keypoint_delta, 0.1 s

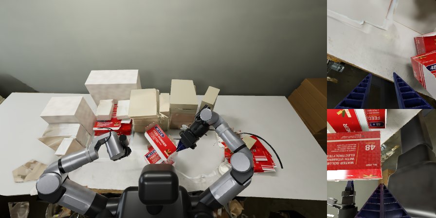R 81 821 350, -57 75 -33, 58 9 -81, 2. L -262 905 343, -9 97 21, 91 0 41, 43. Camera 1184, 0 77 63, 100 0 0

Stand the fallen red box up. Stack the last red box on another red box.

R488536512507496475503492483 L497499499504500503496500500
